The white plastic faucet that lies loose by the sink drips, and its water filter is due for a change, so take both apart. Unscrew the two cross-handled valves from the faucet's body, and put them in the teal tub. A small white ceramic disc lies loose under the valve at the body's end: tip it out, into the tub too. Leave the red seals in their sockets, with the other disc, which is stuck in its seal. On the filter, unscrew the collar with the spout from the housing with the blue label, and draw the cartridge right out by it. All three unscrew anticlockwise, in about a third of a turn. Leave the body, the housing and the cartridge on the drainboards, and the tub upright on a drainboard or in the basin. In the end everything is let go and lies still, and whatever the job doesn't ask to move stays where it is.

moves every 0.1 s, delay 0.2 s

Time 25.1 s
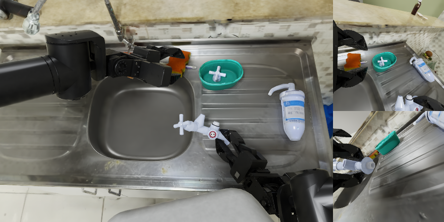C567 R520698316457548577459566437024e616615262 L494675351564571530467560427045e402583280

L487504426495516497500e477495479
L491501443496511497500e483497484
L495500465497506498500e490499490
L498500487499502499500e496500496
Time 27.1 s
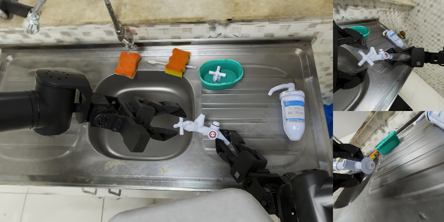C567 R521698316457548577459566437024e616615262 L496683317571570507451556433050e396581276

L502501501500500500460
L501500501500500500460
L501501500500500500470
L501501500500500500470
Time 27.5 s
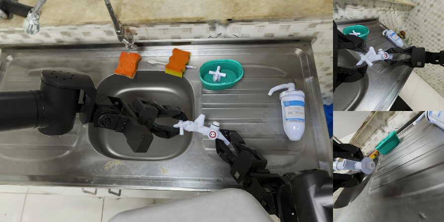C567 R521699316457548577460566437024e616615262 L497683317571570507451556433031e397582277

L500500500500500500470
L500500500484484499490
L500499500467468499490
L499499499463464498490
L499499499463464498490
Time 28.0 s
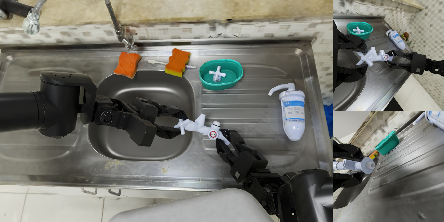C567 R521699316458548577459566437024e616615262 L497684317571570507471538412031e396582276

L499499500462463498490
L499499500463463498490
L499499500463463498490
L499499501463463498490
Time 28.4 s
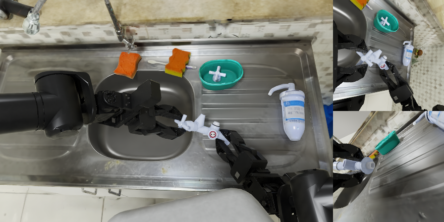C567 R521699316457548577459566437024e616615262 L497683317571570506519490402031e395582276

L499499501463464498490
L499499501463464498490
L499500501463463498490
L499500501463463498490
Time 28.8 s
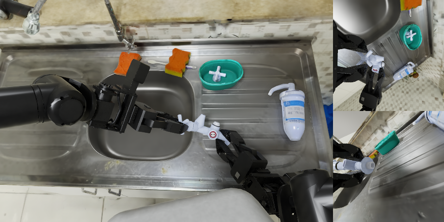C567 R521699316458548577460566437024e616615262 L497683317571570507565438455031e395584276

L494496501479479499490
L490492500495495500490
L488490500
L489489500
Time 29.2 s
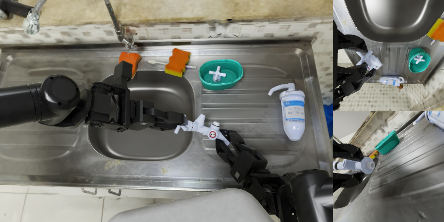C567 R521699316457548577459566437024e616615262 L495681317571570507570429500031e393585275

L489489500e487503489
L489489500e487504489
L494493501
L498497501
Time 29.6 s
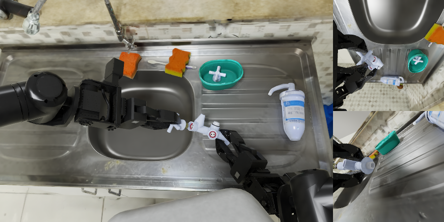C567 R521699316457548577459566437024e616615262 L491678317571571507571429500031e390584272

hold
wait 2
R499499502e500501501
R498499505500502502490e498502502
R496498510498505504490e496504504
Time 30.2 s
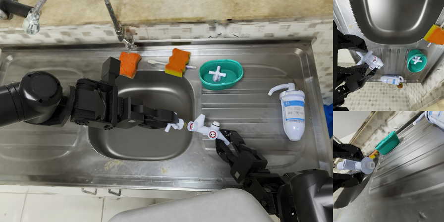C567 R521698316457547577460566437024e615616263 L490677317571570507570429500031e389585270

R496497515497508506490e495507505
R493493522497510509490e493509506
R493493525496513511490e492511507
R493491529495515512490e490512508
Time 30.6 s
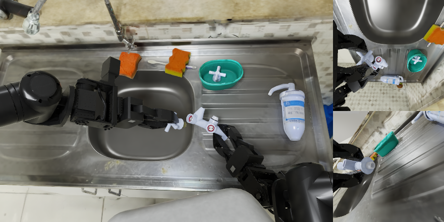C567 R518697322462548579448559439024e613618264 L490677317571570507570429500031e388585270

R492489531494517514490e489514507
R493487532493519516490e488516507
R494488531491521518490e488517506
R496489531489523520490e487518505
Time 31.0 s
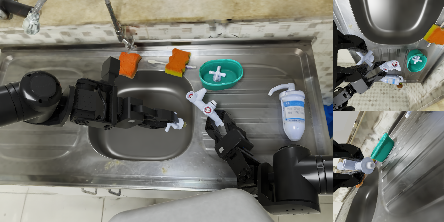C567 R516694332471549582427544448024e609623267 L490677317571570507570429500031e388585270

R498489529488524521490e487519504
R501491526486524521490e487519503
R502494522485524521490e487519502
R504496518484525521490e487519501
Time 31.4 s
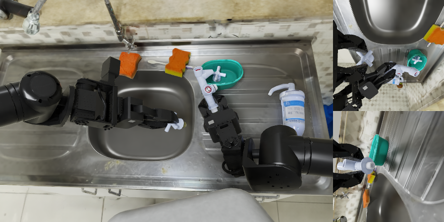C567 R514690343483558580405513471024e604630269 L490677317571570507570429500031e388585270

R504499513482524522490e488519499
R504500508482522522490e489518497
R505501505482520520490e490517496
R504503501482518519490e490515496
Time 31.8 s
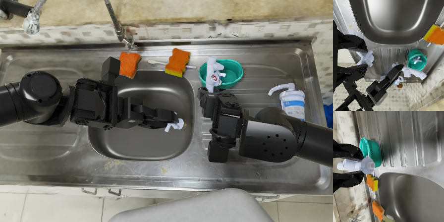C567 R515689349489574567402481506024e599637269 L490677317571570507570429500031e388585270

R503503499483516517490e492513496
R502503497485513515490e493512496
R501502497488511512490e494510496
R501502498491508509490e496507497
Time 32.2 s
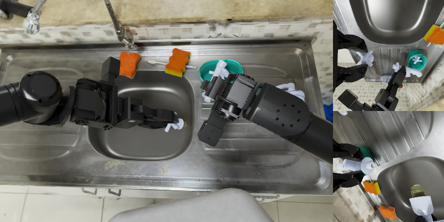C567 R516690349482587547416462539024e595643267 L490677317571570507570429500031e388585270

R500501499495504505490e498504498
R501501500498502502490e500502499
hold
hold
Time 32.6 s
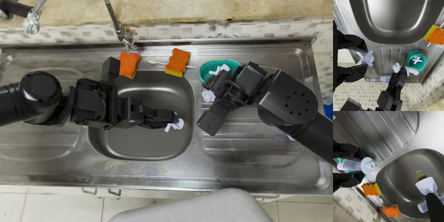C567 R516690348479589541422460548024e594645266 L490677317571570507570429500031e388585270

hold
hold
R500496501495500506490
R500492502490500512490
R504489505489501513490
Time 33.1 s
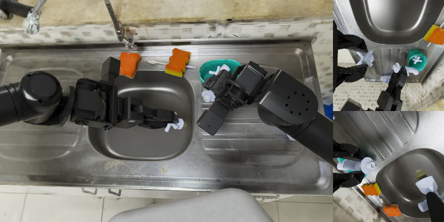C567 R516690348477589539423459549024e594645266 L490677317571570507570429500031e388585270

R507488506489501513490
R507488507489501513490
R507488508489501513490
R506487507489501513490
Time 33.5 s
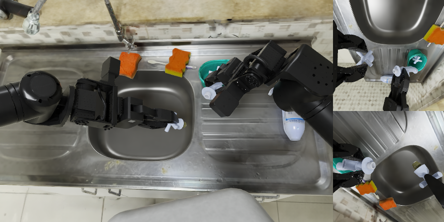C567 R516686348460589523431455556024e594642268 L490677317571570507570429500031e388585270

R507485507488501513490
R508485508488501514490
R508485509489501514490
R509487509489501513490
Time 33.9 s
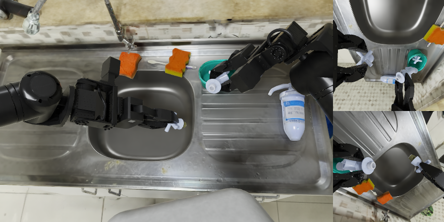C567 R518681350444582507440454565024e592640272 L490677317571570507570429500031e388585270

R509487509489501513490
R506492507493501508490
R503497505
R500483501
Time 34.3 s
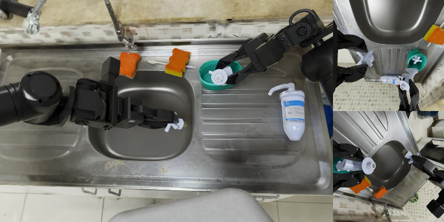C567 R521677353430571494449455573024e587636277 L490677317571570507570429500031e388585270

R500468500
R500474502e510488501
R501490501e507492501
R503502499
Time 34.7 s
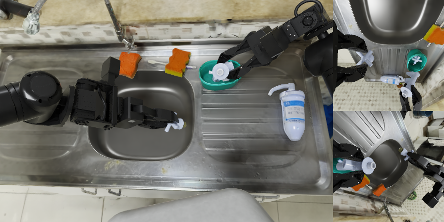C567 R520669353429570494450455574024e587634278 L490677317571570507570429500031e388585270

hold
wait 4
R500502499502499497490e502499500
R500505498506496492490e504496500
R499509496512491485490e506491501
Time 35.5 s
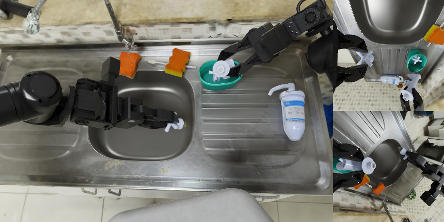C567 R521669353430571494448455573024e589632278 L490677317571570507570429500031e388585270

R501514494517486478490e509487501
R503519490520481473490e512483500
R506524486522477471490e515481498
R511527481523474470490e518480496
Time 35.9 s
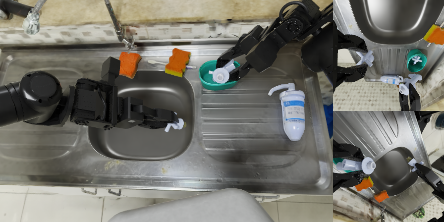C567 R522674352449586501428457555024e592629278 L490677317571570507570429500031e388585270

R515530475522471470490e519480494
R518532469519468471490e519479493
R519533464515467474490e518480491
R521532460512468477490e519482490
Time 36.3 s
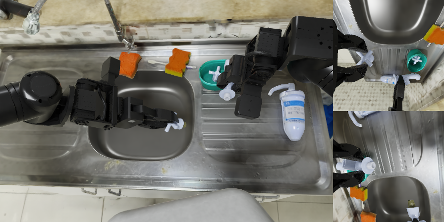C567 R528685345484597521402482510024e599621277 L490677317571570507570429500031e388585270

R521529457509470481490e518484488
R518525456505473485490e516486488
R515519461503478489490e513488490
R511514470502484492490e509491492
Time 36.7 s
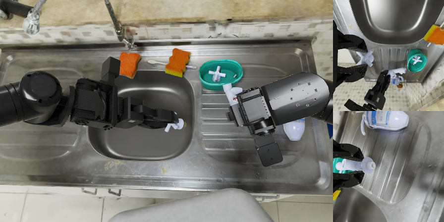C567 R538699327501593536409516462024e606613273 L490677317571570507570429500031e388585270

R507508481501491495490e505495495
R501503492500496499490e502498498
hold
hold
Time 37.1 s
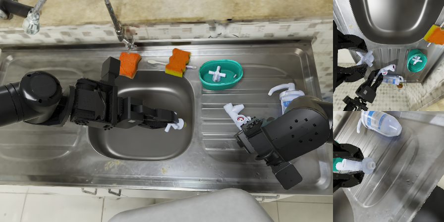C567 R541703319503592538417523449024e609611271 L490677317571570507570429500031e388585270

hold
hold
L501503508502500502490e504500504
L505509531506498506490e514502513
L514514559511495511490e528505526
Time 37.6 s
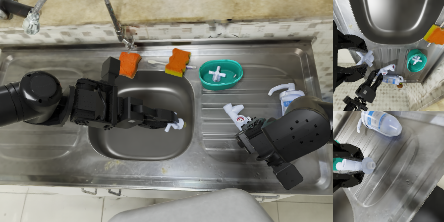C567 R541703319502592538417523449024e609611270 L490677317571571507571429500031e390585271

L528513579515492514490e542511535
L547508586516489513490e554520539
L564502580514486509490e564530538
L576498565509483504490e569538532
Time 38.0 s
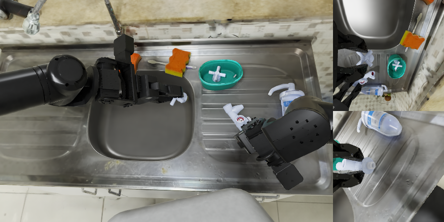C567 R541703319502592538417523448024e609611270 L497682349552580530584446498031e404590283

L577499545503480499490e569543523
L571503524497479496490e565543513
L559508506492481496490e557539505
L543510496490485496490e544531499
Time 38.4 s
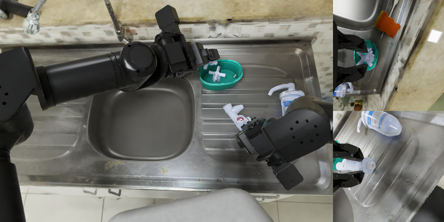C567 R541703319502592538417523448024e609611270 L523682372537579548584449519031e428604294

L526508495493490496490e527520498
L511504497497495498490e511509499
L503502499
hold
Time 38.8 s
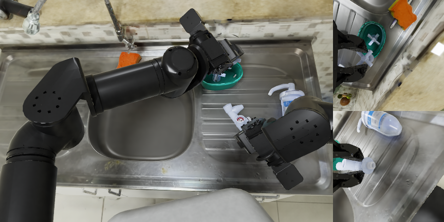C567 R541703319502592538417523448024e609611270 L535685371533582546578448536031e442613295

hold
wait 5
R500504500 L501506499
R500509500 L501511499
R500512499 L501515498
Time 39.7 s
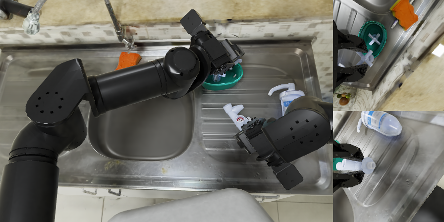C567 R541703319502592539418523448024e609611270 L535685371533582546577448536031e443614295

R500513498 L500517498e501519496
R500513499 L500517498e501521495
R500513498 L501517496
R499510499 L501514498
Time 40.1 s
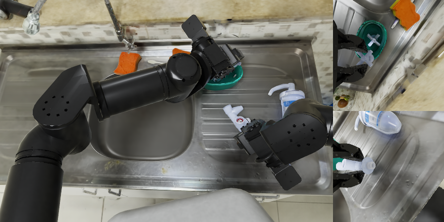C567 R541707319502592539418523448024e609613270 L535692370533582547578448536031e444619294

R499508499 L501514499
R499507500 L500516499
R499508499 L499517499
R499507499 L500514499
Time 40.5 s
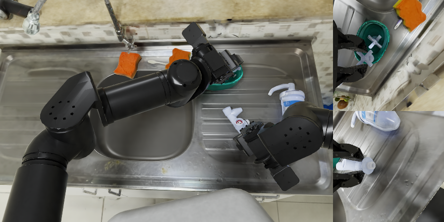C567 R541710319502592539418523448024e609614271 L535696370533582546577448536031e444622293

R500506499 L500514499
R500505499 L500515499
R499504499 L500511499e502509497
R499502499499501500524 L500505499500501500516e500507498
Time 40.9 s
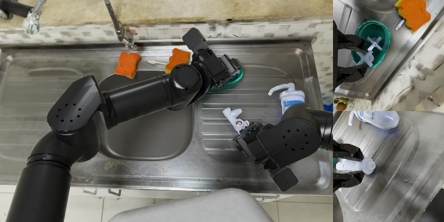C567 R542712319502592539418523448024e608615271 L535702370533582547577448537031e446625292

R499501500500501500524 L501501498499500500516
R499501500500500500521 L499500499499500500514
R499501499500500500509 L499501500500500500507
hold
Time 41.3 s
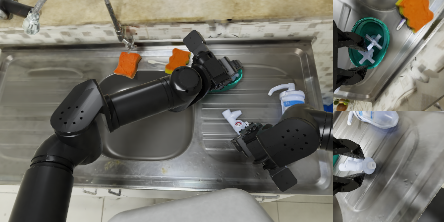C567 R541713319502592539417523449044e608615271 L536703370533582546578448536044e446627292

hold
hold
hold
R500495498 L499495500
R500490496 L499489500
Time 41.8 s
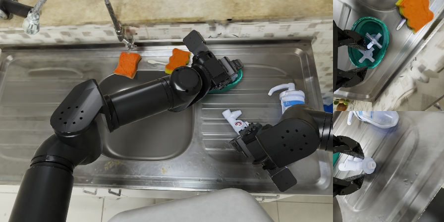C567 R541713319502592539417523449046e608615271 L536703370534582546577448536045e446627292

R500487496 L500484500
R500486497 L501481501
R500485497 L501482501
R501490500 L501488502
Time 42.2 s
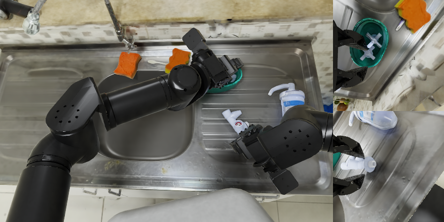C567 R541709316502593538417523449046e609614270 L535699370533582546578449536045e445625292

R501490500501500500540 L501488501500500500540
R501488498500500500540 L501485501500500500540
R500485497500500500538 L502481502500500499538
R501485498501500500520 L501482501500500499520
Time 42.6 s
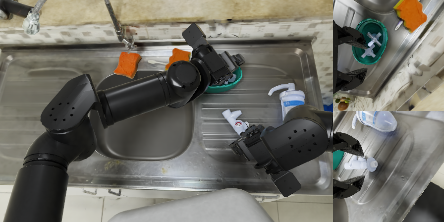C567 R541706315502593538417523449064e610613270 L535696370533583546578449536063e444623293

R501486497501500500509 L501482501500500500509
R501491499 L501488501
R500495502 L501493501
R501498502 L501498500
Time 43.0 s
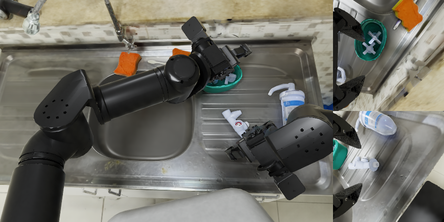C567 R541701313502593538417523449093e611611269 L535689370533582546578449536092e443621294

R501498502
R501498502
R501498502
R501499502
hold
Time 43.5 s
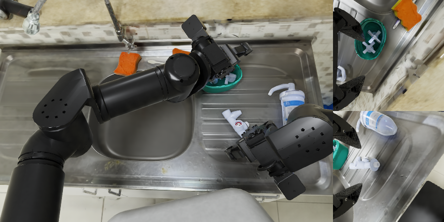C567 R541700313502592538417523449093e612610267 L535689370533582546578449536092e443620294

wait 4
R521500512499511503500e508501490
R571499535497536509500e525501466
R620495547497555513500e535500447
R613493535499547511500e528498453
R557496514500522505500e512499477
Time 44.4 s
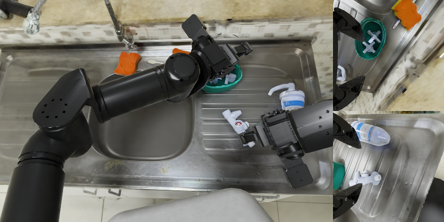C567 R566699326507594532401512488093e618610260 L535689370533582546578449536092e443620294

R510500502500504502500
R496502499
R498502499
R498501499
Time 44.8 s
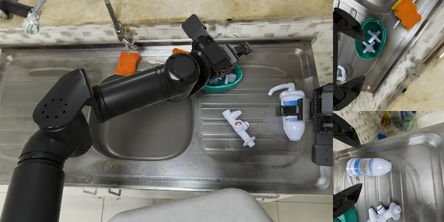C567 R580698330509595531401507508093e623610252 L535689370533582546578449536092e443620294

R498501499
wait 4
R500514505
R501528511
R502525506499500499500
R503522503
